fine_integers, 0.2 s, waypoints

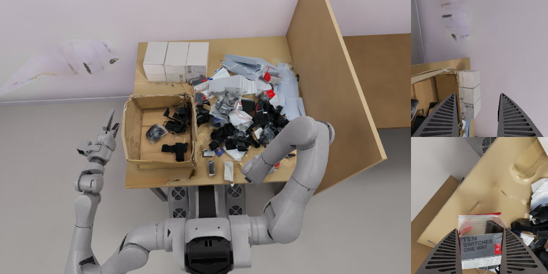R 345 -322 103, 33 -38 -86, 75 66 0, 84. L 514 402 354, 95 -7 -29, 29 -5 96, 79. Camera -46 -7 1330, 42 0 -91, -5 -100 -2
34510,-32216,10281,10857,24142,-2926,8376,51372,40183,35391,14926,13366,10256,7871

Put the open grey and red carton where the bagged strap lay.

34722,-32030,8834,10895,24199,-2897,8064,51373,40177,35400,14967,13512,10246,8015
